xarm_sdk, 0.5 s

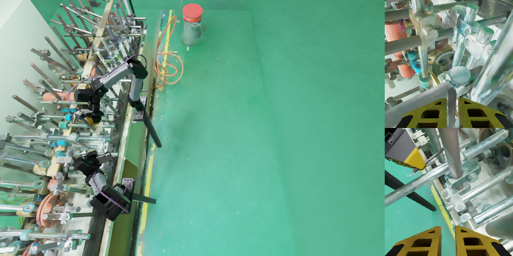R 206 -81 1065, 23 71 -67, 88 -45 -17, 7. L 201 78 982, 38 -77 -51, -11 51 -85, 6. Camera -406 389 2034, 1 -42 -91, -100 -2 0
right.set_servo_cartesian([206.3, -81.0, 1065.1, -165.5, -46.2, 52.4])
right.set_gripper_position(68)
left.set_servo_cartesian([201.1, 77.6, 981.9, -121.1, 6.5, -157.7])
left.set_gripper_position(52)

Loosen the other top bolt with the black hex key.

right.set_servo_cartesian([206.4, -81.1, 1065.0, -165.5, -46.2, 52.4])
right.set_gripper_position(61)
left.set_servo_cartesian([206.5, 73.4, 999.9, -118.1, 8.5, -157.3])
left.set_gripper_position(0)
